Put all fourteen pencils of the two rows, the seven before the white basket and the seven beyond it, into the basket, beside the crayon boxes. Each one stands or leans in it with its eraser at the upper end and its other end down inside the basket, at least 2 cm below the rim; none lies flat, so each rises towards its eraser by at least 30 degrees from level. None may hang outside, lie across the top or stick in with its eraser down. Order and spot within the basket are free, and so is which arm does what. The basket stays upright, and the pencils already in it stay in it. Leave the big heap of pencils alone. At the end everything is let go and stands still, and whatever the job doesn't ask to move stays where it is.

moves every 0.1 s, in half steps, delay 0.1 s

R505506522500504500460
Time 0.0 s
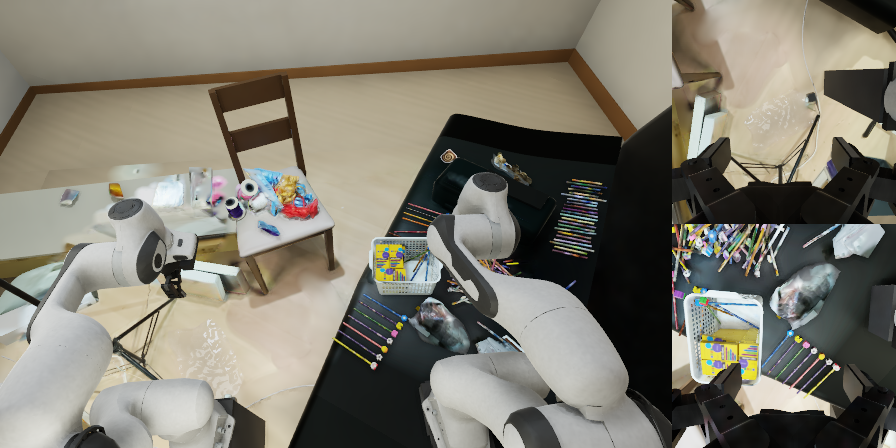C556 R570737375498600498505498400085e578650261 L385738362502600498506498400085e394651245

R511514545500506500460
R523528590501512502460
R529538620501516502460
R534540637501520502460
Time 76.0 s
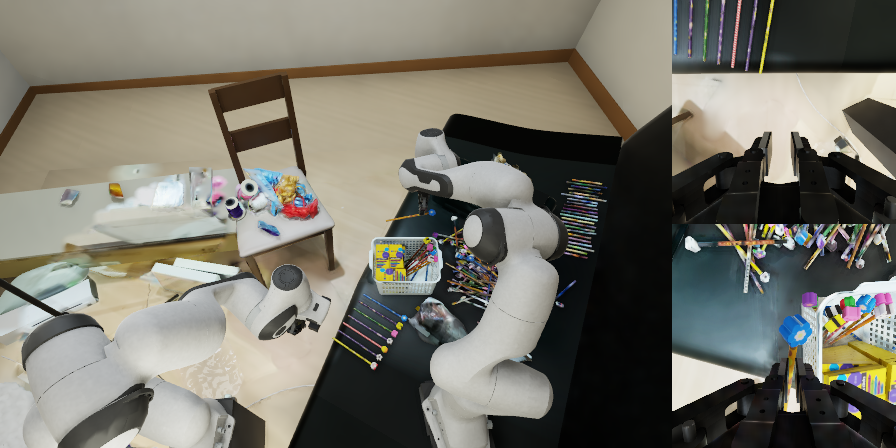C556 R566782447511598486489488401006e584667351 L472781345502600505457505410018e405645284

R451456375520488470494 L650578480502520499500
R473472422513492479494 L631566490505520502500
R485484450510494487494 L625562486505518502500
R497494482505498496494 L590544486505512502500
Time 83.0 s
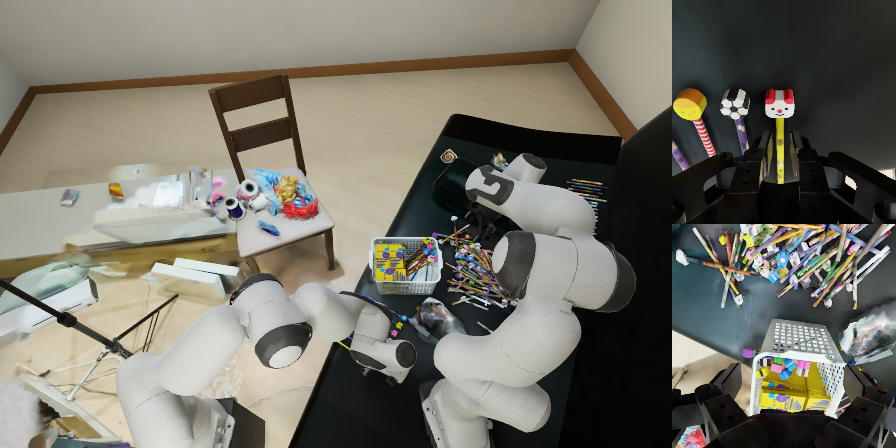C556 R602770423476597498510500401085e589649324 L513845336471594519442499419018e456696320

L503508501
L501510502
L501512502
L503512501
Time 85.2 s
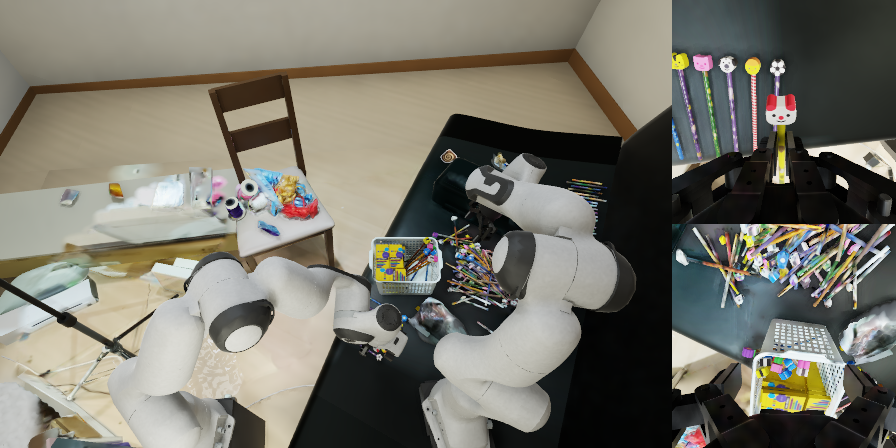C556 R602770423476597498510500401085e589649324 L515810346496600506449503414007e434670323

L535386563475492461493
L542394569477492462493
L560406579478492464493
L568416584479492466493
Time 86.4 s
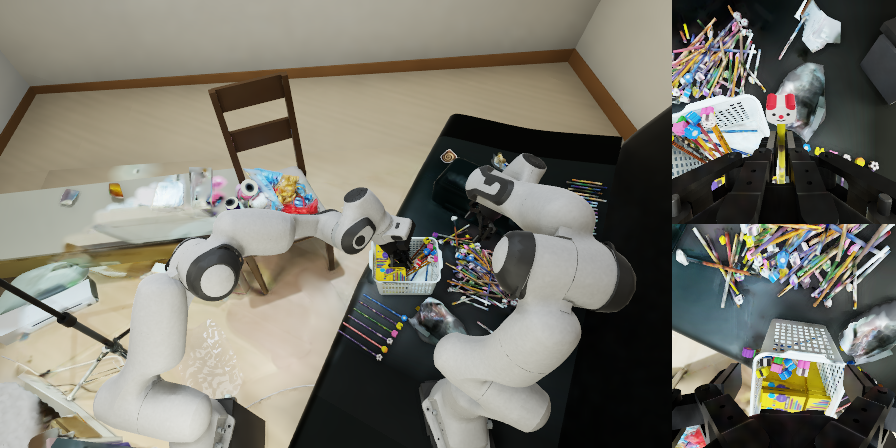C556 R602770423476597498510500401085e589649324 L549769391552583480464501407007e419683345

hold
hold
hold
L518500506497500497493
L535498511494498492493
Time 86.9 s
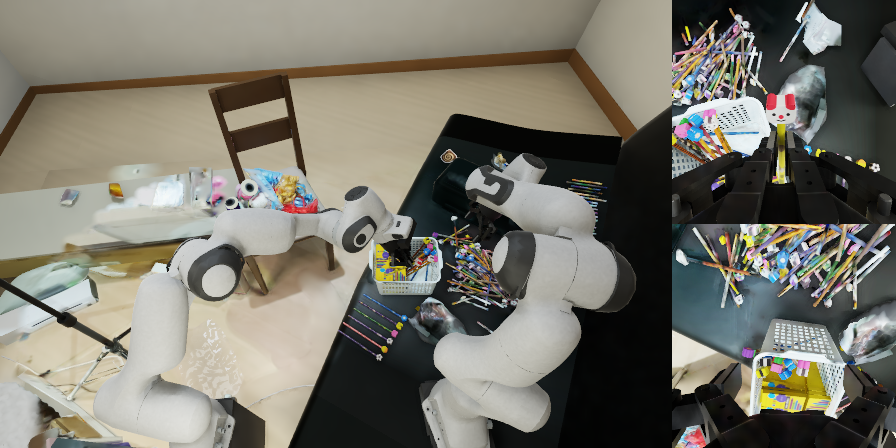C556 R602770423476597498510500401085e589649324 L549769392552583480464500407007e421686346

L575494523490496482493
L597494528488494477493
L605518533487494475493
L599546534488496477493
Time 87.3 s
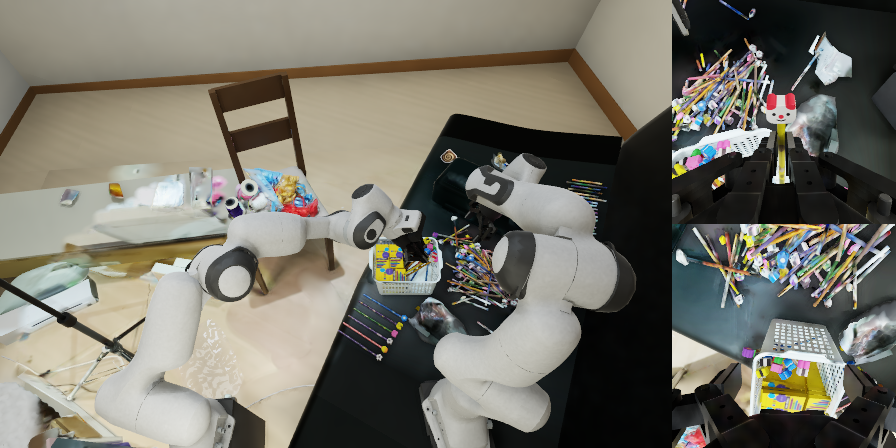C556 R602770423476597498510500401085e589649324 L566770396565573476467498405007e428699348

L552588526492498486493
L511612517498498494493
L484616509
L484610509
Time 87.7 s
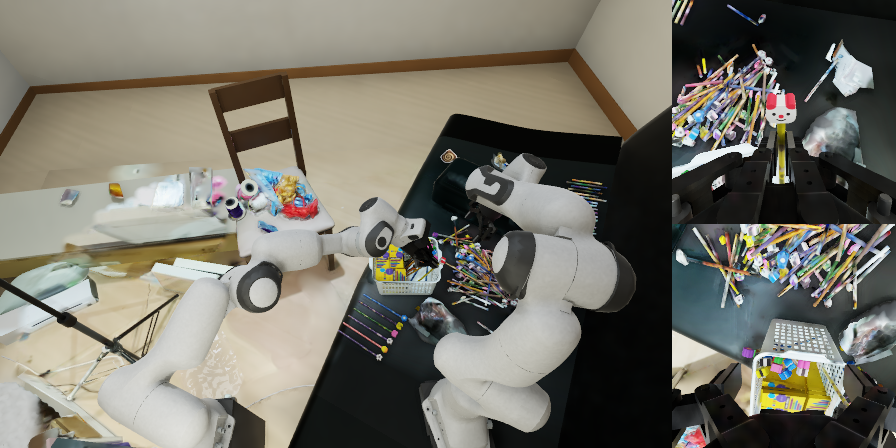C556 R602770423476597498510500401085e589649324 L572792400569568475469497405007e437719347

L492592506
L496572506
L500538504
L500522504
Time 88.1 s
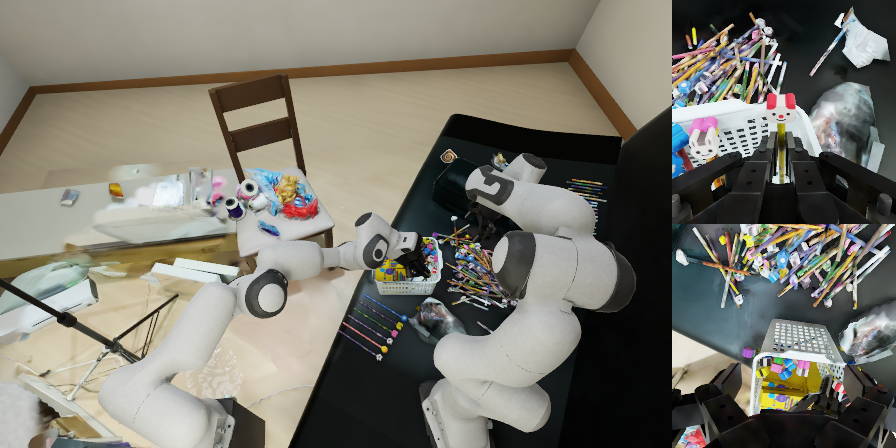C556 R602770423476597498510500401085e589649324 L570808400569568475469497405007e438728347

L500514504500500500514
L499512503500500500511
L501504502500500500511
hold
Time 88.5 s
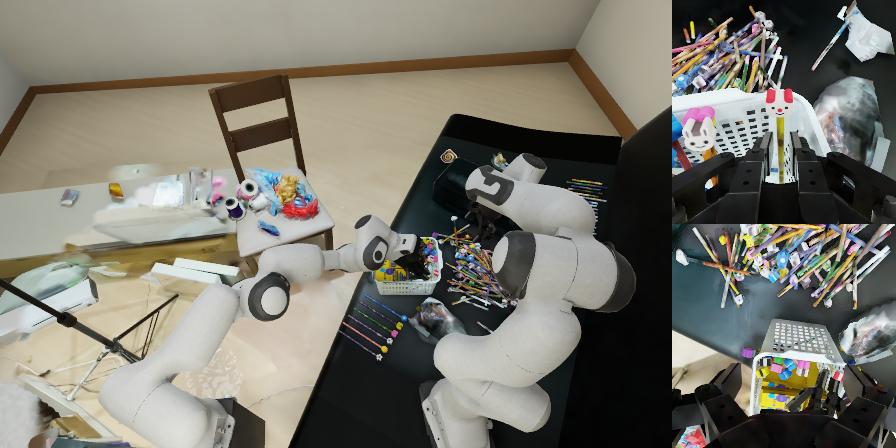C556 R602770423476597498510500401085e589649324 L570810400569568475469497405018e439731346

hold
hold
hold
L483484507
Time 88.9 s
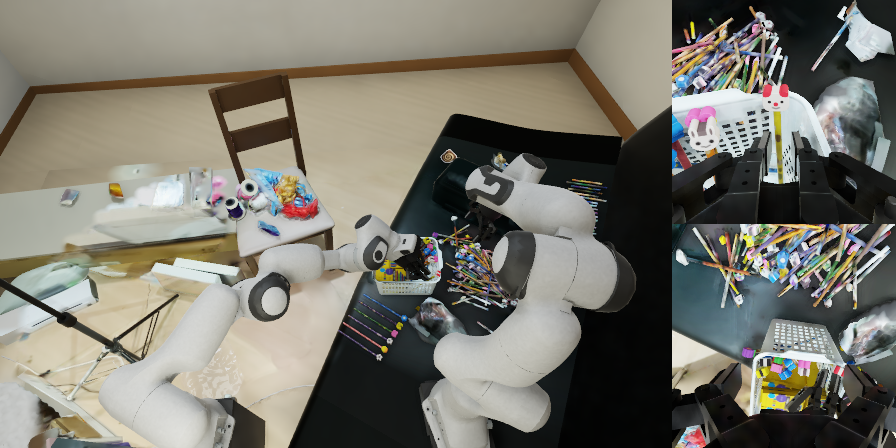C556 R602770423476597498510500401085e589649324 L570810400569568475469497405018e438729347

L470468511
L461424499502502504500
L462390481503504507500
L442424435510506524500
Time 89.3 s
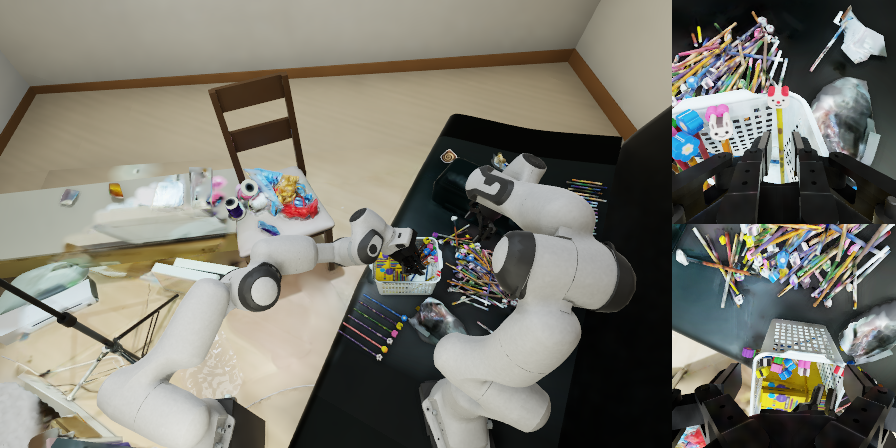C556 R602770423476597498510500401085e589649324 L564797401568569475467498405018e432716349

L414482404517508536500
L394534389522508543500
L401530390523510538500
L403526395524510542500
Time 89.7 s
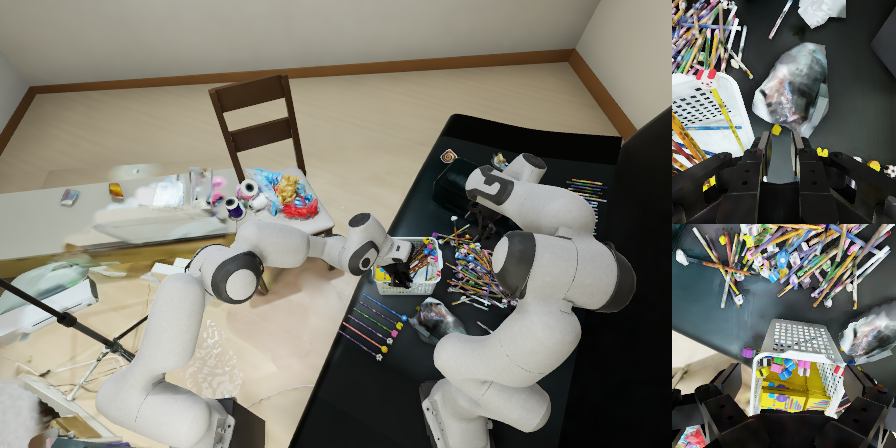C556 R602770423476597498510500401085e589649324 L545797381544588481460500408018e428689343

L406530396524510542500
L411552399527510543500
L419566402528510545500
L435590413529512548500
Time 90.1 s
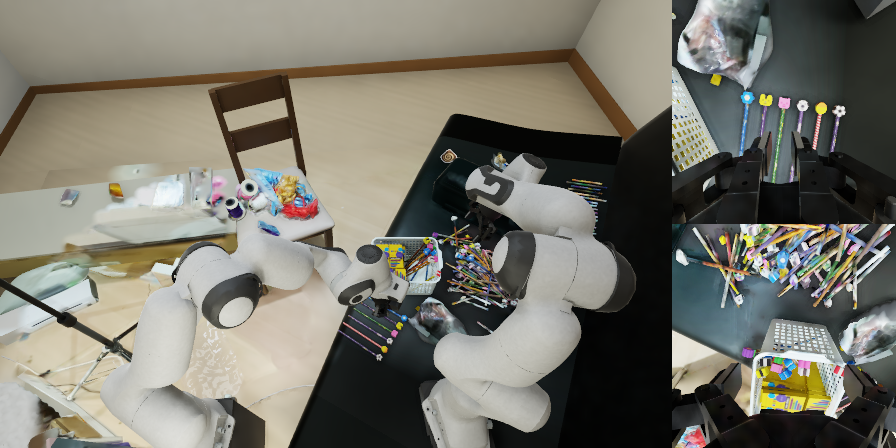C556 R602770423476597498510500401085e589649324 L527806360514599495452502412018e435676328

L447602421528512551500
L469612442527512547500
L483616455527512543500
L495590478520508531500
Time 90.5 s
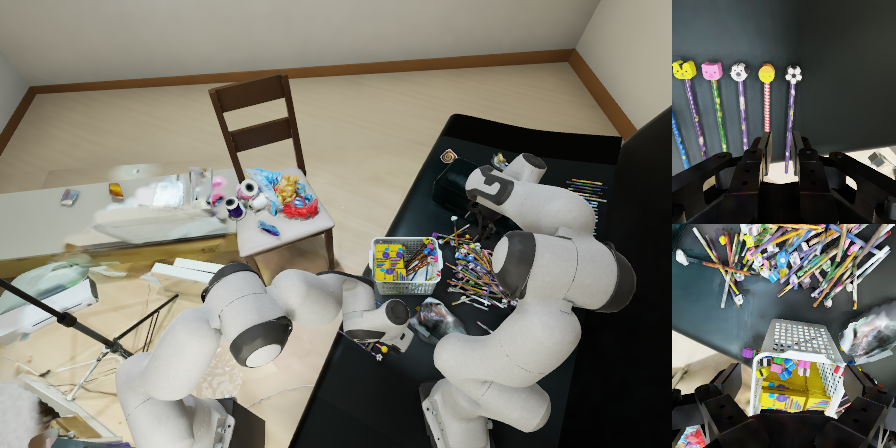C556 R602770423476597498510500401085e589649324 L518828345480597514443500418018e450681316

L501560487513504521500
L501518502506502508500
L497502508
hold
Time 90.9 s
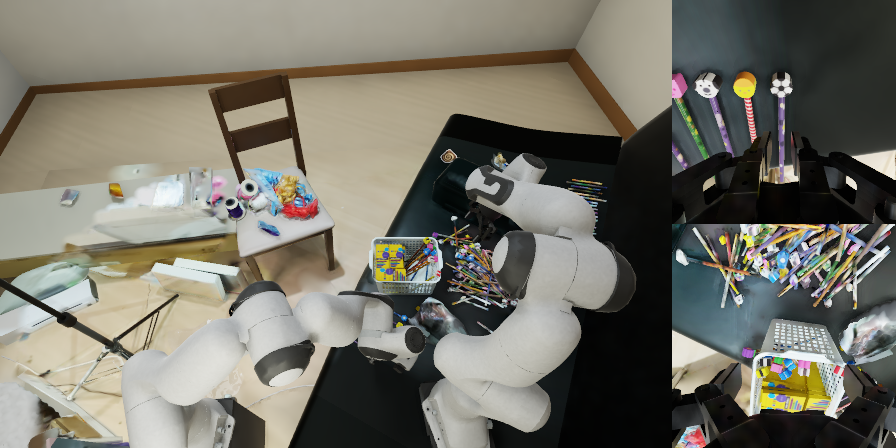C556 R602770423476597498510500401085e589649324 L519835343471594520442499419018e458690312

hold
hold
hold
hold
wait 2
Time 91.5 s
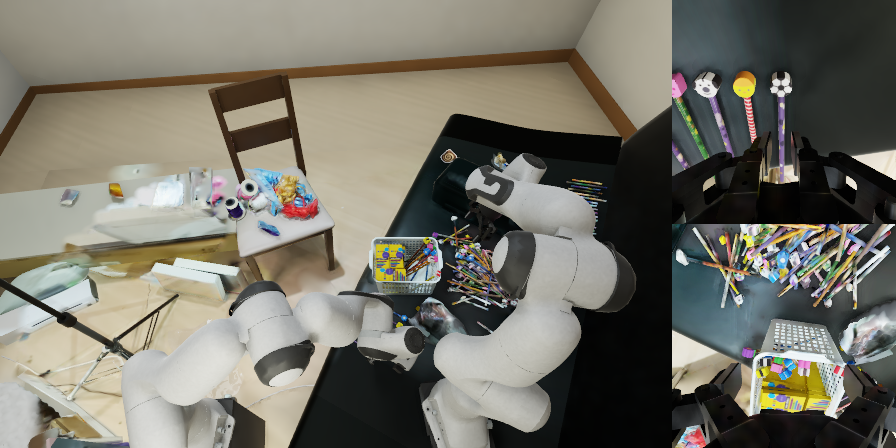C556 R602770423476597498510500401085e589649324 L519835343471594520442499419018e459691312

L500516500
L501532497
L506548498
L508550499
L509534501
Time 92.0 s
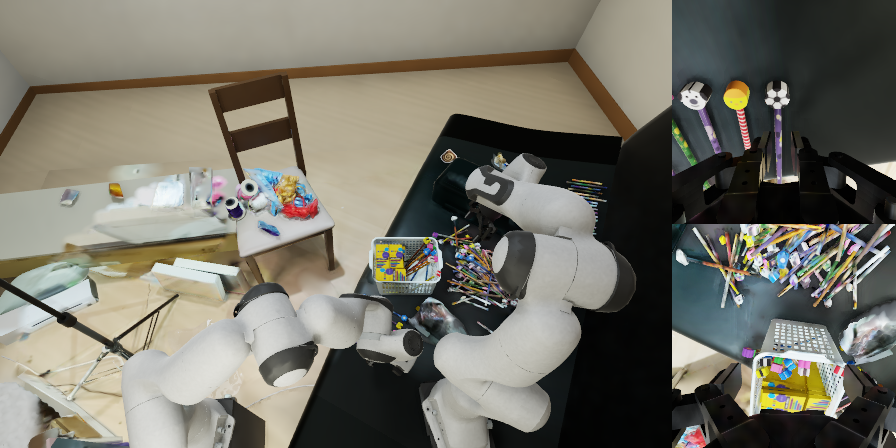C556 R602770423476597498510500401085e589649324 L519843342471594520442499419018e460695312

L506520499
L503510501
L503508501
L503508501500500500482
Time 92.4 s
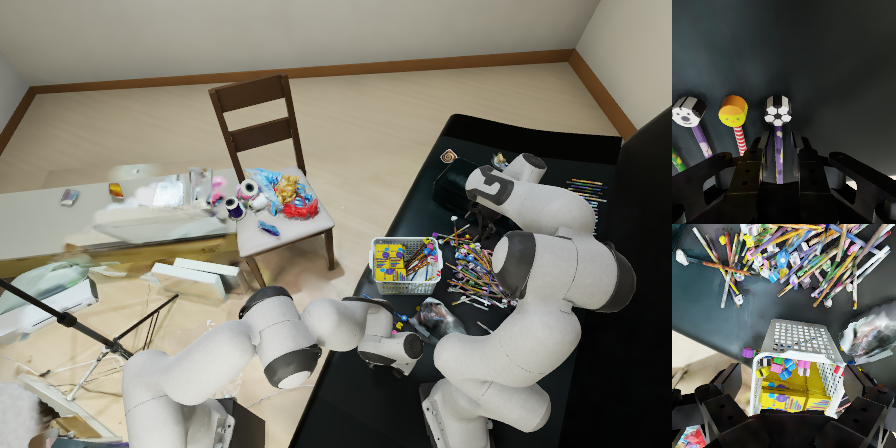C556 R602770423476597498510500401085e589649324 L519846342471594520442499419018e462698312

L503506503500500500482
L503502503500500500485
L501502502500500500493
L501502502500500500493
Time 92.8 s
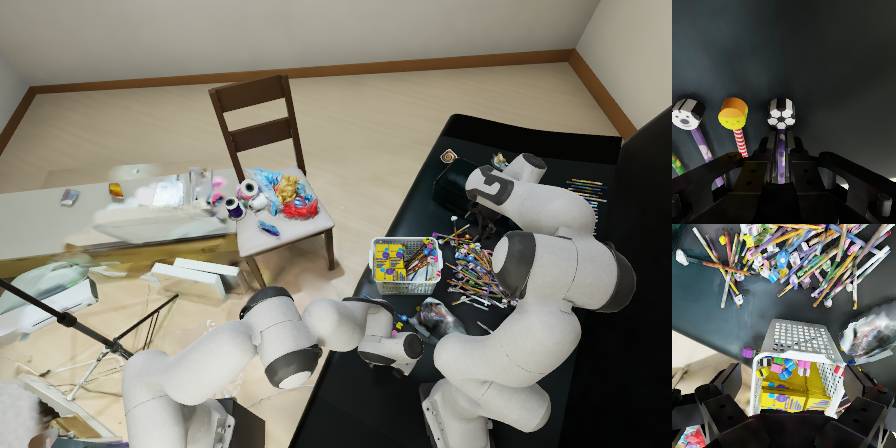C556 R602770423476597498510500401085e589649324 L519846342471594520442499419007e461697312

L501502502500500500493
L499480503
L497458503
L493410509497496493493
L490380513493494488493
L490364528486490473493
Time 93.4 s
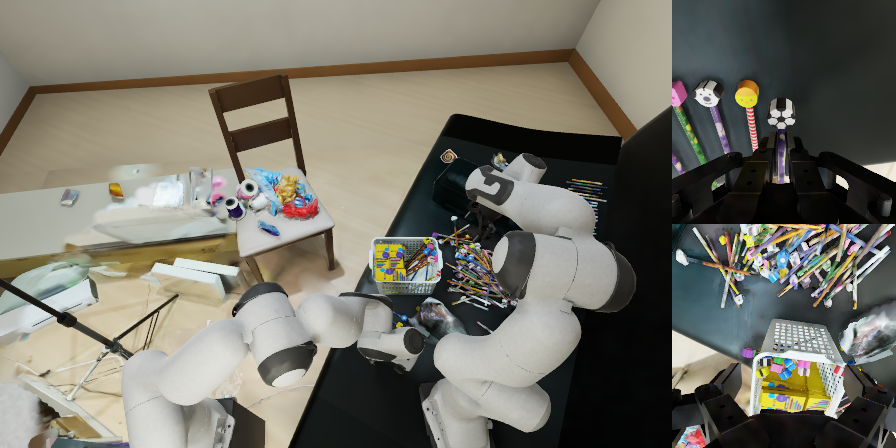C556 R602770423476597498510500401085e589649324 L520831344476595518444501417007e455687313

L493368535482486462493
L504378544479484457493
L508380551480484458493
L529386559482486458493
